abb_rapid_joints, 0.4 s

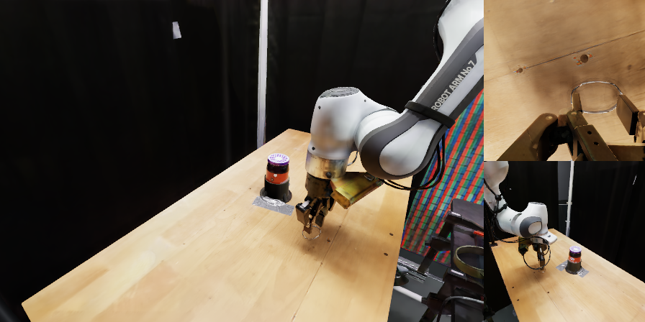R joints 12 24 9 -130 -7 155 41, 499 194 29, 0 0 -100, 27 96 0, 42. Camera 350 671 473, 56 -68 -48, -77 -63 0
MoveAbsJ [11.9,24.0,8.5,-129.6,-7.3,154.6,40.9], vmax, fine, tool0;
g_MoveTo 41.5;

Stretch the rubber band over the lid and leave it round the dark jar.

MoveAbsJ [11.9,24.0,8.5,-129.9,-7.3,155.0,41.0], vmax, fine, tool0;
g_MoveTo 41.3;
